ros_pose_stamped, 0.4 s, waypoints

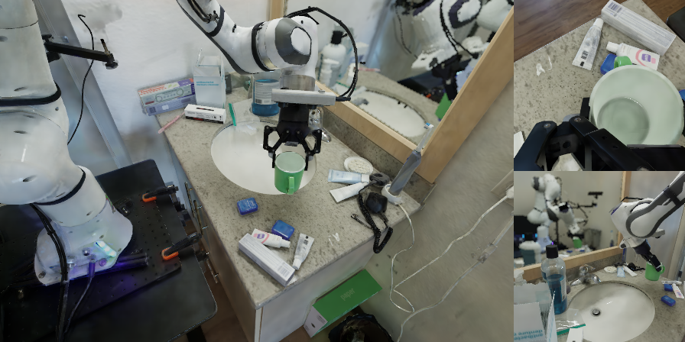R 470 -150 136, -37 -52 -77, -81 58 0, 76. Camera 157 -500 589, 37 60 -71, 86 -51 2
pose: {position: {x: 0.4699, y: -0.1500, z: 0.1361}, orientation: {x: 0.431, y: -0.835, z: 0.156, w: 0.304}}
gripper: {position: 0.0761}

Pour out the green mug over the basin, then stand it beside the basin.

pose: {position: {x: 0.4712, y: -0.1486, z: 0.1349}, orientation: {x: 0.434, y: -0.834, z: 0.157, w: 0.303}}
gripper: {position: 0.0365}
